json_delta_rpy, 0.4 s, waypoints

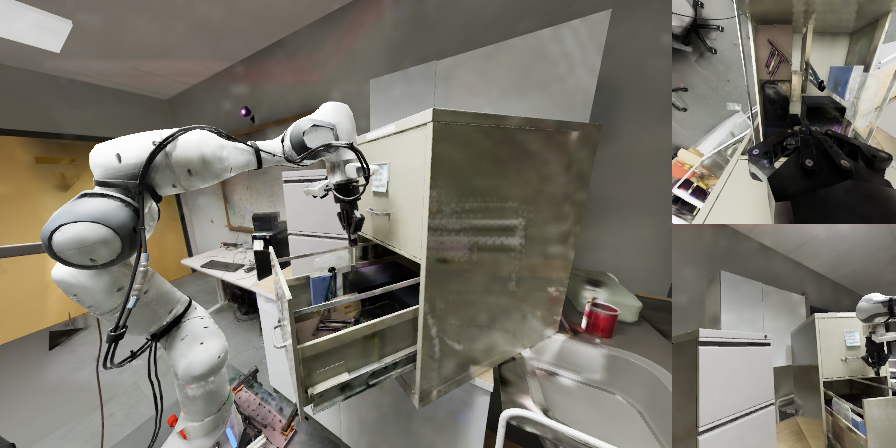R 320 -283 468, 6 -9 -99, 58 81 -4, 0. Camera -173 -558 651, 81 54 -23, 55 -84 -5

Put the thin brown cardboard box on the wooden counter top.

{"arm": {"position": {"x": 7.6, "y": -5.4, "z": -156.8}, "rotation": {"roll": 2.5, "pitch": 0.0, "yaw": 0.9}, "grip": 0.57}}
